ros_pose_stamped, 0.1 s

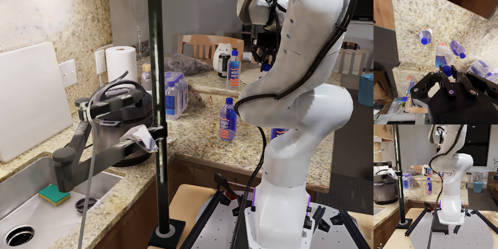R 462 84 478, 32 6 -95, -13 99 2, 29. Camera -768 47 823, 87 24 -43, 27 -96 0
pose: {position: {x: 0.4625, y: 0.0837, z: 0.4784}, orientation: {x: -0.064, y: 0.985, z: 0.021, w: 0.162}}
gripper: {position: 0.0287}

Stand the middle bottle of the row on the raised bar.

pose: {position: {x: 0.4701, y: 0.0779, z: 0.4762}, orientation: {x: -0.062, y: 0.987, z: 0.008, w: 0.149}}
gripper: {position: 0.0004}
